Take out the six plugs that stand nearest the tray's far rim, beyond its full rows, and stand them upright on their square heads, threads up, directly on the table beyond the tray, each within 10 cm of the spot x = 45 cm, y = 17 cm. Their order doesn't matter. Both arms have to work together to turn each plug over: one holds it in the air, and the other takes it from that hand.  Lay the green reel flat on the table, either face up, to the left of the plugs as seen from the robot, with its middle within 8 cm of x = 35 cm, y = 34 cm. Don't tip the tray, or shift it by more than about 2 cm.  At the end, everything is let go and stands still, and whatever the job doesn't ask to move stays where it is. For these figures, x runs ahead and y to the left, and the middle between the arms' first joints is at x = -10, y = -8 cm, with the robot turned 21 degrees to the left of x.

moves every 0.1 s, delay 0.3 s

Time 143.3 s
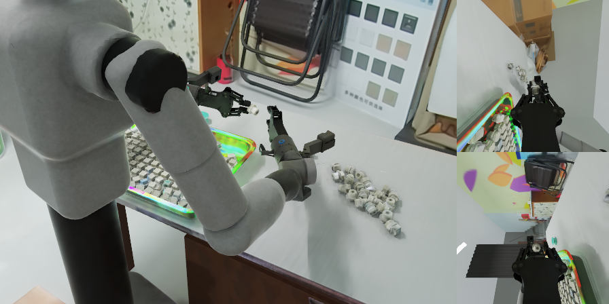C535 R529661528484500599500600500035e504637395 L517661537597508476504401484017e395636501

R498500502 L503502499494496498490
R497500503 L503502498492496498490
R497500503 L503502497494497498490
R498500502 L501502499497498499490
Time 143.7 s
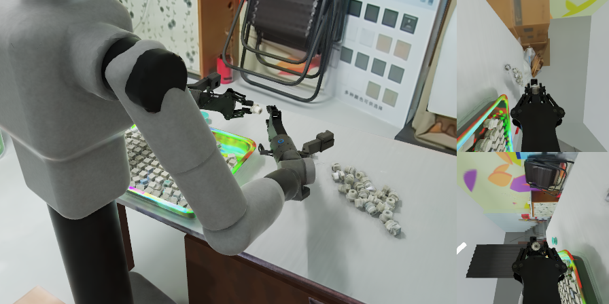C535 R529662528484500599500600500035e504637396 L519661536598502481501400494017e396637498

hold
Le496499503
Le496499503
L499502499
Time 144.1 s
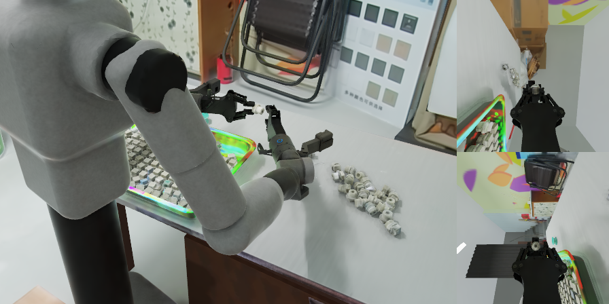C535 R528662529484500599500600500035e504637396 L520661535599499483499400500017e397638496

hold
hold
hold
hold
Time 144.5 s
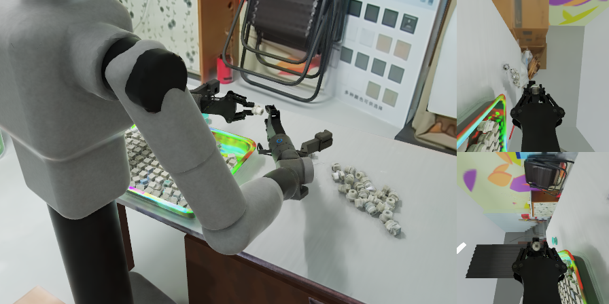C535 R528662529484500599500600500035e504637396 L520662535599500484500400500017e396638496

hold
hold
R496499502500501500500
R492498504
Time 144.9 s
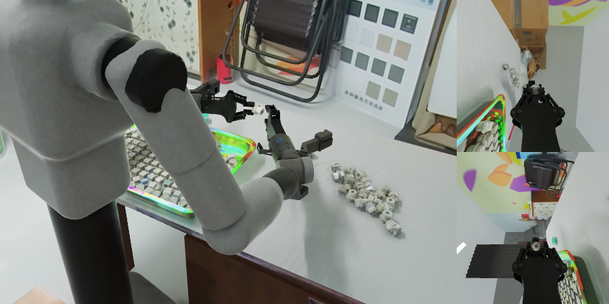C535 R528661529484500599500600500035e504637396 L520661535599500484500400500017e396638496

R489497505
R490498506
R492500505
R494500503
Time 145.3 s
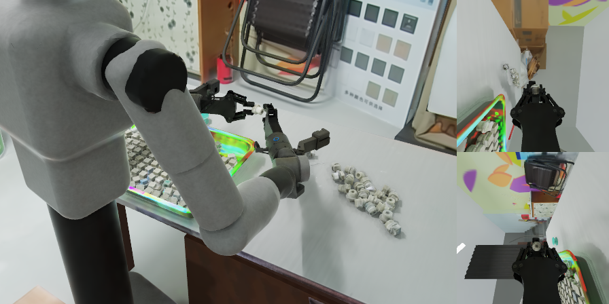C535 R526661531485500599501600500035e502637396 L520661535599500484500400500017e396638496

R498500501500500500475
R499500500500500500475
R499501499500500500485
R499500499501500500492
